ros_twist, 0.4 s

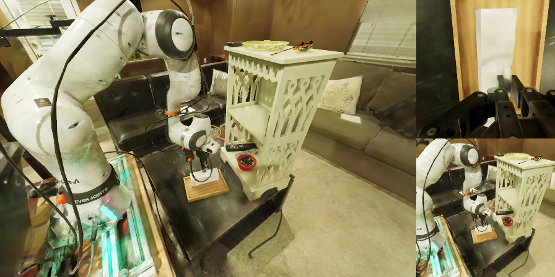R 426 143 149, -2 -2 -100, 28 96 -3, 9. Camera 138 -424 824, 40 71 -58, 86 -51 -3

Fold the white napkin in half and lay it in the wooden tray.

twist: {linear: {x: -0.005, y: -0.022, z: -0.055}, angular: {x: 0.00, y: -0.01, z: 0.00}}
gripper: {position: 0.000}
